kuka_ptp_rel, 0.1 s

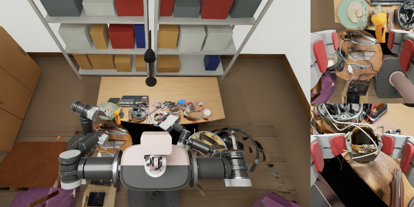R joints -89 93 -151 75 -26 -35 -150, 502 -24 89, 56 49 -67, 69 -73 4, 50. L joints -125 -97 112 -127 -2 146 -24, 422 406 311, 30 -1 -96, -4 -100 0, 106. Camera -88 9 1494, 46 -1 -89, 0 -100 1

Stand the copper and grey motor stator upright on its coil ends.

R: PTP_REL {A1 -0.17, A2 0.16, A3 0.37, A4 -1.01, A5 -0.62, A6 1.16, A7 0.07}
R: GRIP(42.1)
L: GRIP(105.7)
